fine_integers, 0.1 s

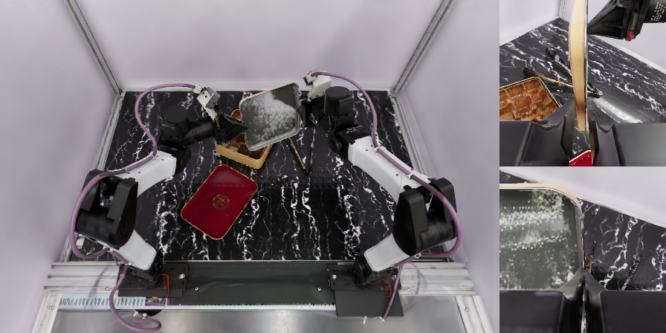R 445 -125 239, 86 41 -31, 44 -90 1, 2. L 376 51 242, 46 -89 -1, -85 -44 30, 13. Camera -186 22 938, 52 0 -86, 1 -100 0
44470,-12484,23909,-22975,-5385,-16637,176,37570,5094,24176,16198,-6742,13271,1288

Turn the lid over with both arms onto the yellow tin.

45012,-11911,25051,-20227,-5159,-19059,0,37585,5661,25568,15609,-8679,15568,0
